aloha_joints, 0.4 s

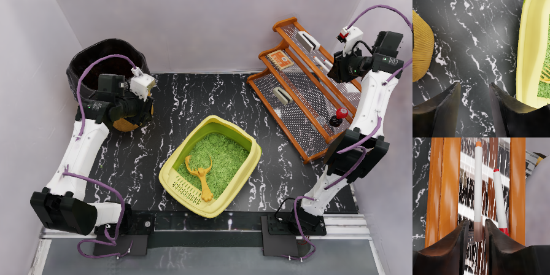R joints -25 106 116 -55 -37 -40, 457 -429 312, 77 29 -57, 45 -88 16, 20. L joints -9 73 77 -50 17 18, 314 217 256, 61 -40 -69, -55 -83 0, 36. Camera -185 3 956, 50 1 -86, 1 -100 -1
[-0.155, 1.277, 1.349, -0.881, 0.300, 0.316, 0.41, -0.430, 1.851, 2.030, -0.963, -0.651, -0.699, 0.24]

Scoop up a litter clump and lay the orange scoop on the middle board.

[-0.155, 1.277, 1.349, -0.881, 0.300, 0.316, 0.41, -0.431, 1.850, 2.034, -0.964, -0.672, -0.694, 0.25]
